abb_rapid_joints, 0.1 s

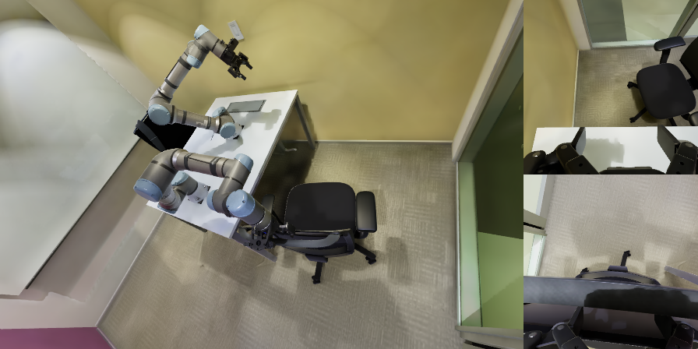R joints -89 -131 -53 -81 90 73, 794 -411 194, 8 0 -100, -95 -29 -7, 87. L joints -44 -53 -110 -85 70 42, 373 344 425, 49 2 -87, 1 -100 -1, 87. Camera 1159 -544 970, -56 37 -74, 82 38 -42
T_ROB_R: MoveAbsJ [-89.4,-131.4,-52.7,-81.4,89.8,73.0], vmax, fine, tool0;
T_ROB_R: g_MoveTo 86.9;
T_ROB_L: MoveAbsJ [-43.6,-52.7,-110.1,-85.2,70.1,41.6], vmax, fine, tool0;
T_ROB_L: g_MoveTo 87.5;

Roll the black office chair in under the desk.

T_ROB_R: MoveAbsJ [-87.6,-131.2,-52.6,-82.2,89.7,70.9], vmax, fine, tool0;
T_ROB_R: g_MoveTo 87.6;
T_ROB_L: g_MoveTo 87.6;
